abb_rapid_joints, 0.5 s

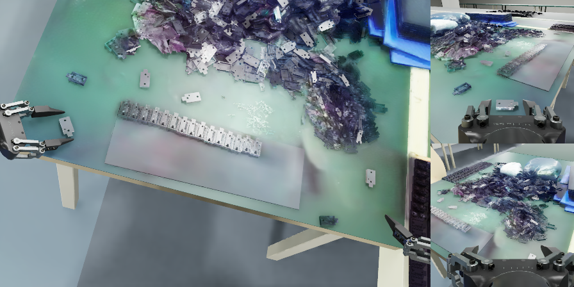R joints -117 71 69 135 25 -28 -31, 300 -331 167, 79 22 -58, 27 -96 0, 103. L joints 40 -51 -10 -54 -20 -15 74, 499 234 10, 28 -86 -42, -95 -30 -1, 54. Camera 152 201 864, 33 -26 -90, -9 -96 25
T_ROB_R: MoveAbsJ [-117.0,71.2,69.3,134.5,24.9,-27.9,-31.0], vmax, fine, tool0;
T_ROB_R: g_MoveTo 103.2;
T_ROB_L: MoveAbsJ [40.0,-50.9,-10.4,-53.6,-20.0,-15.4,74.0], vmax, fine, tool0;
T_ROB_L: g_MoveTo 54.4;

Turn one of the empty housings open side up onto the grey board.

T_ROB_L: MoveAbsJ [39.2,-50.4,-7.9,-52.5,-21.6,-16.3,73.1], vmax, fine, tool0;
T_ROB_L: g_MoveTo 54.3;
